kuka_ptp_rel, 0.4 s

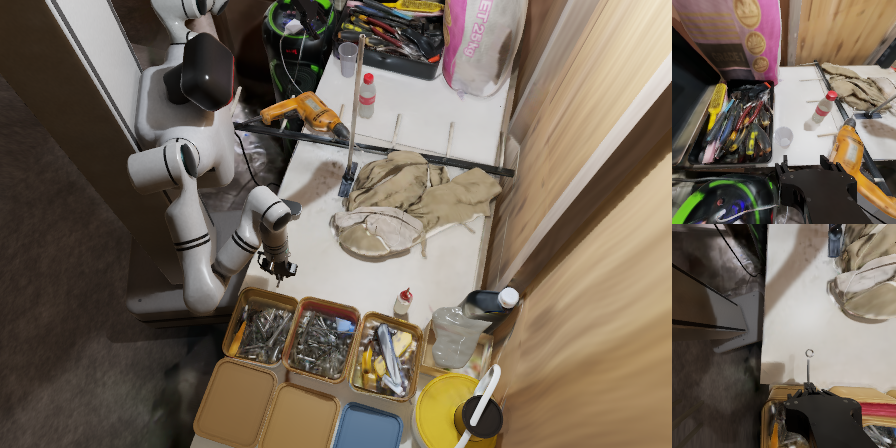R joints 12 84 -90 -126 -118 -122 144, 180 -322 101, -4 -4 -100, 96 -27 -2, 4. L joints -6 -84 42 99 114 110 -148, 320 428 199, 50 -19 -85, -37 -93 -1, 64. Camera 286 -801 1327, 3 45 -89, 100 -7 0

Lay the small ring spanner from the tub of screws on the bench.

R: PTP_REL {A1 -4.34, A2 5.82, A3 -15.19, A4 6.59, A5 -14.02, A6 15.96, A7 3.60}
R: GRIP(0.0)
